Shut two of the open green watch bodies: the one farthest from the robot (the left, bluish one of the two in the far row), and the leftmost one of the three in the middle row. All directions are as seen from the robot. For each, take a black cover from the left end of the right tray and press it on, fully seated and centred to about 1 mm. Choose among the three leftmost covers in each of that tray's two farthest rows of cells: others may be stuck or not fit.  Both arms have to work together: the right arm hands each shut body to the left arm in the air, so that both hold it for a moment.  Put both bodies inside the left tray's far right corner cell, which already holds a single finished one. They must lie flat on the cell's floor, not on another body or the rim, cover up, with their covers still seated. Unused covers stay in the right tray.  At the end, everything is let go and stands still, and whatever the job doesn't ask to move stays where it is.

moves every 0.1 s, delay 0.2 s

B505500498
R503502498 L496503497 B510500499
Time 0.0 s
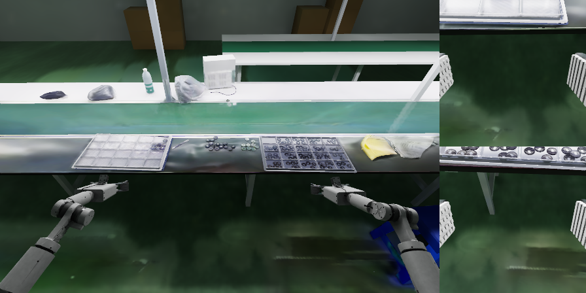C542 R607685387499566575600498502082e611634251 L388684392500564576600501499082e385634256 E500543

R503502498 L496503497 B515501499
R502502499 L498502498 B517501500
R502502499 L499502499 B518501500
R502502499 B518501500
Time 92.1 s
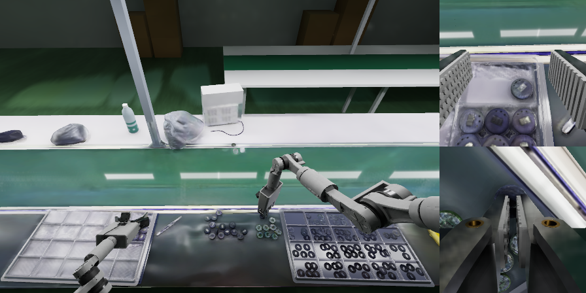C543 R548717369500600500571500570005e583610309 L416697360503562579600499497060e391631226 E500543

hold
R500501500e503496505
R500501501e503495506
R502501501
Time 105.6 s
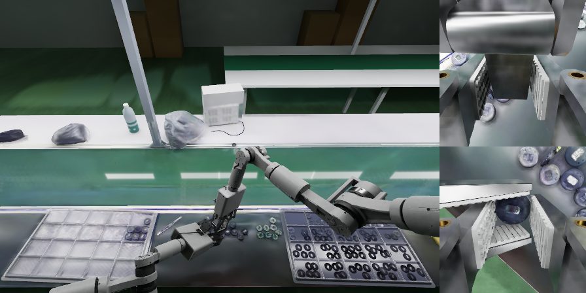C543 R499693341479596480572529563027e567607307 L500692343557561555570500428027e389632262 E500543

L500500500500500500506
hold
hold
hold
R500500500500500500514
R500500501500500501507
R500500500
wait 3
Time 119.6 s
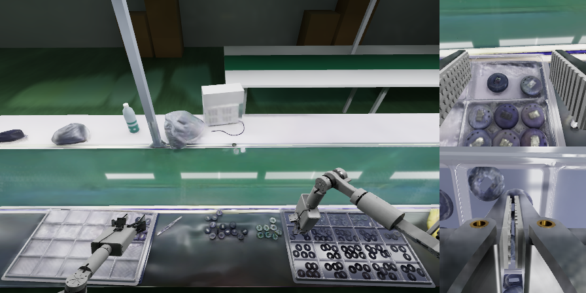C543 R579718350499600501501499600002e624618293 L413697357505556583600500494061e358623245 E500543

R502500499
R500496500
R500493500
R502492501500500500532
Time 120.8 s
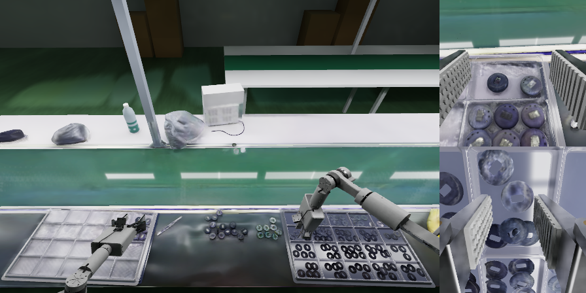C543 R581716349500600500502500600033e626618293 L413697357505556583600500494061e358623245 E500543

hold
R500501501
R499502502
R498503503
R499504502
R500504500
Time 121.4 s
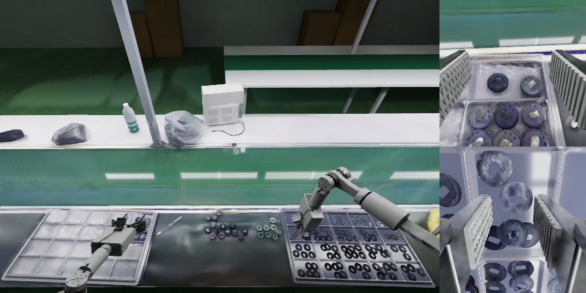C543 R581717349500600500502500600033e626618293 L413697357505556583600500494061e358623245 E500543

R500503500
R500503500
R500504500
R500504500
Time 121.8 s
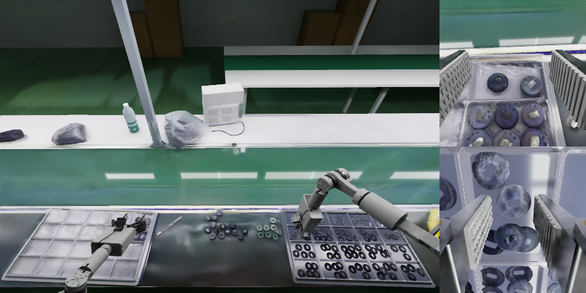C543 R581718350500600500502500600033e625618293 L413697357505556583600500494061e358623245 E500543

hold
hold
hold
hold
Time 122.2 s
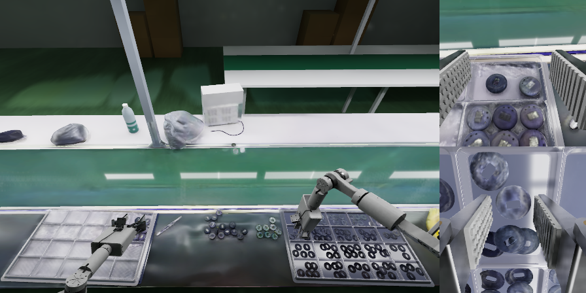C543 R581719350499600500502500600033e624618293 L413697357505556583600500494061e358623245 E500543

R500500500500499500493
R500500500500499500493
R500500500500500500495
R500501500
hold
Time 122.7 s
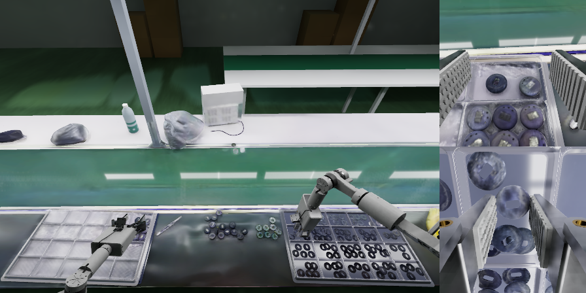C543 R581719351500600501502499600026e624618294 L413697357505556583600500494061e358623245 E500543

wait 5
R500500500500500500508
R500500500500500500508
R500500500500500500507
hold
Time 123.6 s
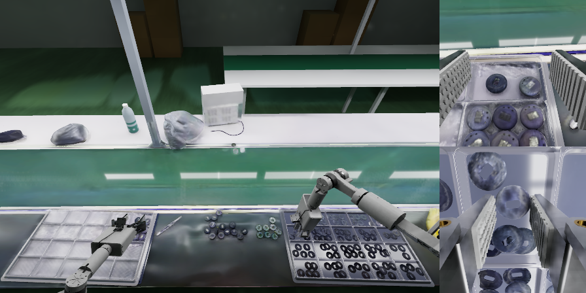C543 R581719350499600500502500600030e624618294 L413697357505556583600500494061e358623245 E500543

hold
hold
R500500500500500500494
R500500500500500500494
R500500500500500500495
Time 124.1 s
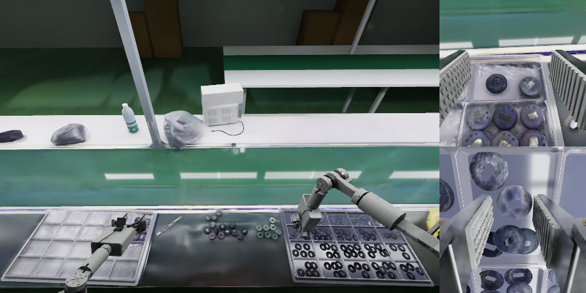C543 R581719350499600500502500600031e624618294 L413697357505556583600500494061e358623245 E500543

hold
hold
hold
hold
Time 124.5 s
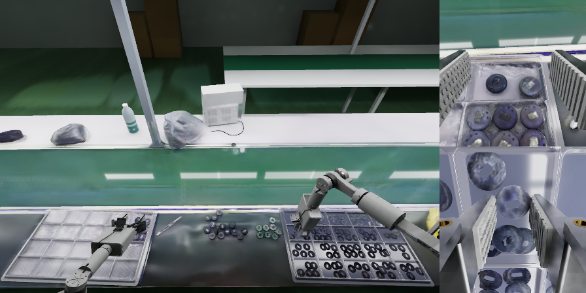C543 R581719351499600501502499600026e624618294 L413697357505556583600500494061e358623245 E500543

hold
hold
hold
R500497500
R500493500
R500496500
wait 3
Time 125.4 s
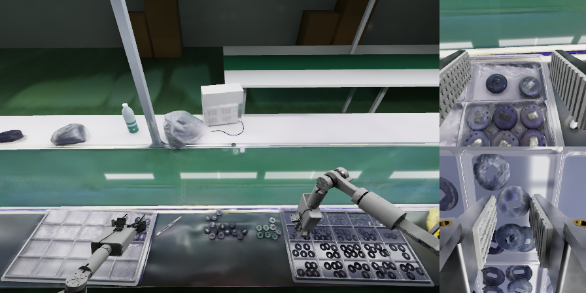C543 R580717350500600500502500600026e624618294 L413697357505556583600500494061e358623245 E500543

R500500500500500500508
R499502500500500500508
R499503501501500499506
R500503500
R499503499
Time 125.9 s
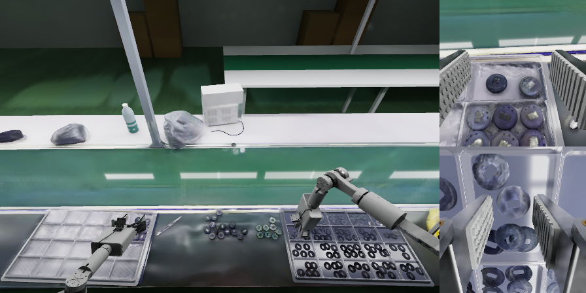C543 R581718350500600501502499600032e624618294 L413697357505556583600500494061e358623245 E500543

R499502500
hold
hold
hold
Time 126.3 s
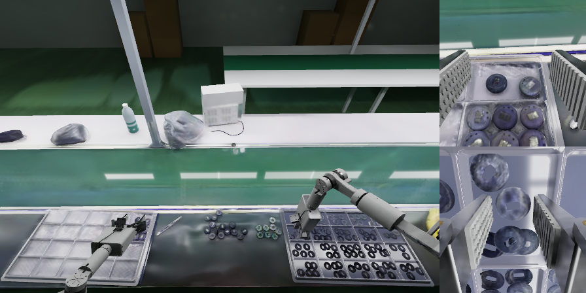C543 R580719350500600501502499600032e624618293 L413697357505556583600500494061e358623245 E500543

hold
hold
R500501500
hold
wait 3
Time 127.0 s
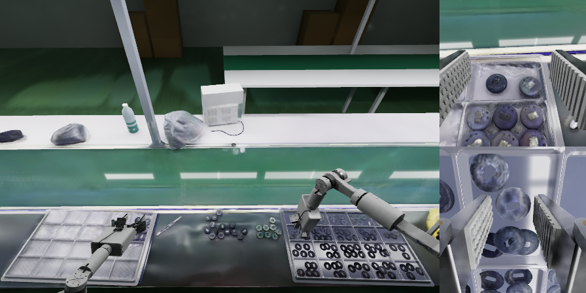C543 R580719350501600501502499600032e624618293 L413697357505556583600500494061e358623245 E500543

R500500500500500500494
R500500500500500500494
R500500500500500500494
hold
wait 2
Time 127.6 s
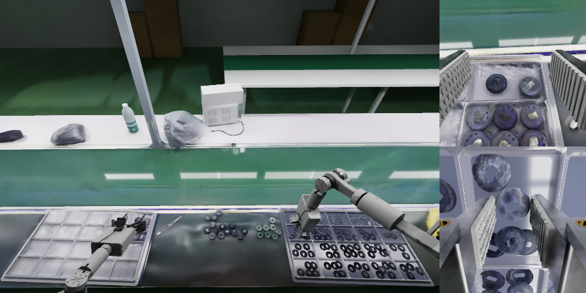C543 R580719350500600501501499600027e624618294 L413697357505556583600500494061e358623245 E500543

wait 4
R500500500500500500507
R501500501500500500507
R500500501500500500506
hold
hold
hold
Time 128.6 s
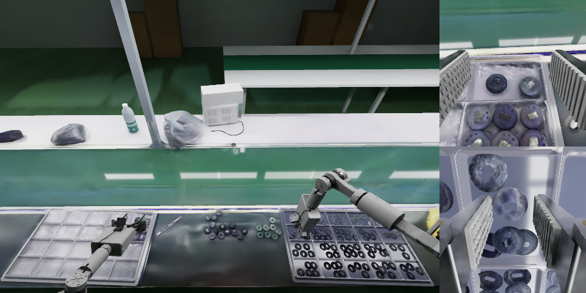C543 R580719351500600501502499600032e624618294 L413697357505556583600500494061e358623245 E500543

hold
R500501500
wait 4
R500500500500500500493
R500500500500500500493
R500500499500500500495
hold
R502502498
R500500500
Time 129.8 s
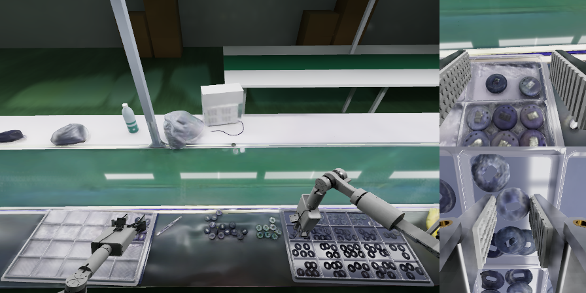C543 R580719350500600501501499600026e624618294 L413697357505556583600500494061e358623245 E500543

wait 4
R500497499
R500493499
R501496500
hold
hold
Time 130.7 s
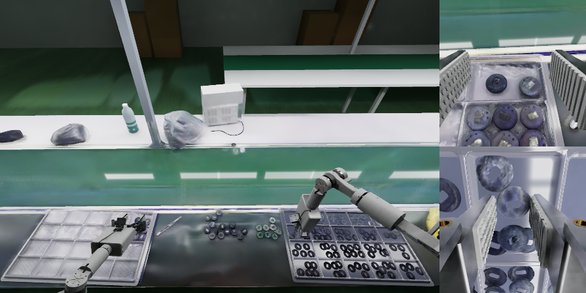C543 R580717350501600501501499600026e624618293 L413697357505556583600500494061e358623245 E500543

hold
R498501501500500500508
R497502501500500500508
R497501500500500500506
R498502500
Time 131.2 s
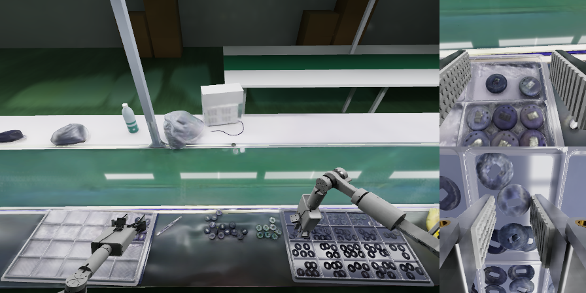C543 R580718350501600501502499600031e624618293 L413697357505556583600500494061e358623245 E500543

R499503500
R500502500
R500502499
hold
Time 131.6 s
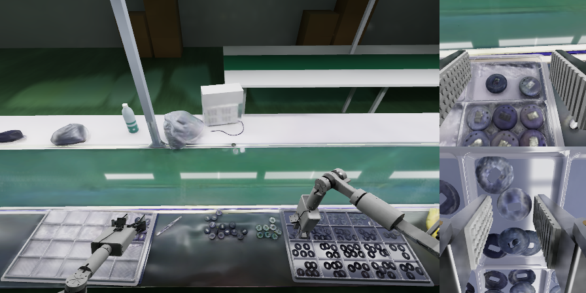C543 R580719350501600501502499600032e624618294 L413697357505556583600500494061e358623245 E500543

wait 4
R500501500
hold
hold
hold
